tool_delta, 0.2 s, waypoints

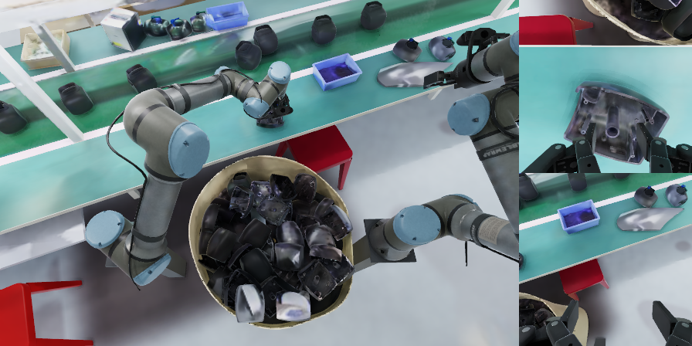R 541 673 614, 0 88 47, 100 0 1, 88. L 48 1021 777, -7 98 18, -93 0 -36, 52. Camera 1098, 0 90 43, 100 0 0

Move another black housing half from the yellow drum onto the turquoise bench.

L498500484500500500499
